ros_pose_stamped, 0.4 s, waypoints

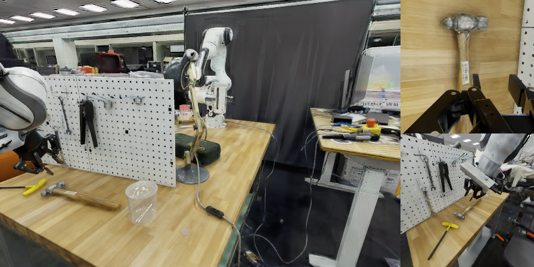R 445 239 129, 47 16 -87, 85 18 50, 40. Camera 170 -492 444, 82 49 -30, 52 -86 1
pose: {position: {x: 0.4448, y: 0.2392, z: 0.1286}, orientation: {x: 0.604, y: 0.754, z: 0.216, w: 0.141}}
gripper: {position: 0.0398}

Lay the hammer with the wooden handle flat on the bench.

finished: true
